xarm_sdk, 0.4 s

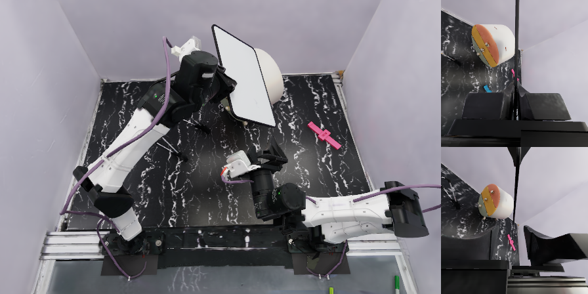R 193 -96 324, 98 14 14, -1 -67 74, 59. L 335 -16 419, 85 -38 -37, 0 -70 71, 4. Camera -187 11 955, 51 0 -86, -1 -100 -1
right.set_servo_cartesian([192.8, -96.5, 324.4, 79.4, -41.2, 105.1])
right.set_gripper_position(573)
left.set_servo_cartesian([334.8, -15.6, 419.0, 117.2, -36.6, 49.0])
left.set_gripper_position(43)

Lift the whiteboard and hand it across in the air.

right.set_servo_cartesian([192.9, -92.7, 337.5, 78.0, -41.4, 106.8])
right.set_gripper_position(575)
left.set_servo_cartesian([333.6, -15.6, 415.1, 118.2, -36.8, 48.0])
left.set_gripper_position(0)
